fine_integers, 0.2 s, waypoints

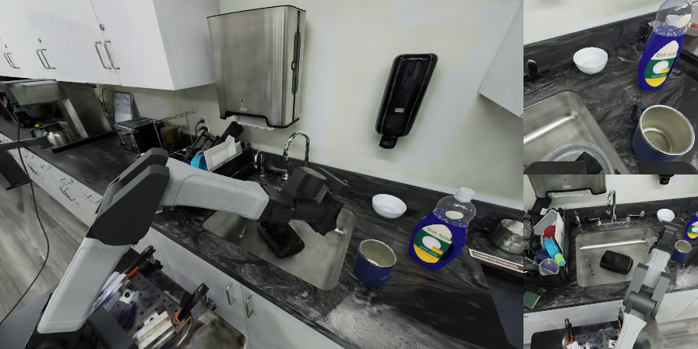R 514 -354 296, 72 -50 -47, -57 -82 1, 8. Camera 73 -404 721, 72 46 -52, 52 -85 -3
51401,-35389,29569,23494,-7215,13998,819

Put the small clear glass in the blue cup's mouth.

49358,-37803,32569,22953,-7399,14381,0
